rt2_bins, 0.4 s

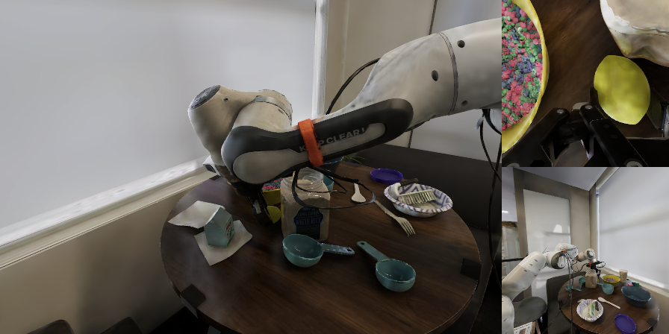R 677 233 30, 1 -40 -91, -78 57 -26, 47. Camera 293 622 393, 68 -62 -38, -70 -71 -8

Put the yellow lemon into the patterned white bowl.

0 128 128 127 128 127 129 235
